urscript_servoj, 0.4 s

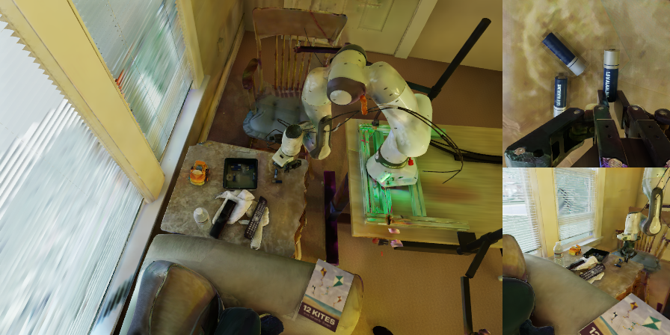R joints -12 46 -2 -136 -45 183 -61, 414 -34 38, 0 1 -100, -100 -7 0, 13. Camera 519 729 1494, 5 -46 -89, -100 -10 0
servoj([-0.2084, 0.7957, -0.0291, -2.3733, -0.7893, 3.1876, -1.0615])
rq_move(216)

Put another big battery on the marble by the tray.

servoj([-0.1477, 0.8593, -0.0792, -2.3358, -0.7797, 3.2310, -1.0270])
rq_move(255)
